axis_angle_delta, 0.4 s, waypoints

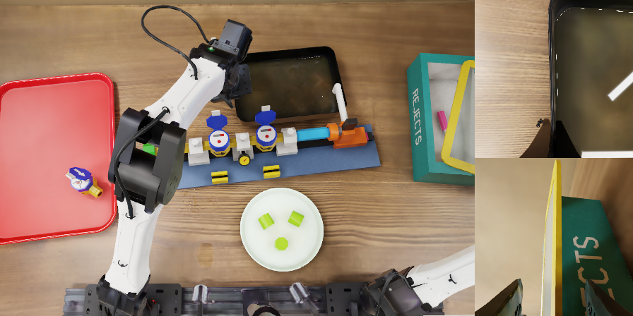R 383 -563 84, 94 33 -9, -5 -15 -99, 43. L 483 39 43, 29 -13 -95, 12 -98 18, 3. Camera 24 35 906, 31 0 -95, -1 -100 0

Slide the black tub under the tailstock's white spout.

right position: 0.0 0.0 0.0; rotation: -0.84 -0.54 0.04 0.1; gripper: 4.4
left position: 0.0 -2.1 -0.1; rotation: -0.90 0.03 0.44 1.8; gripper: 0.0
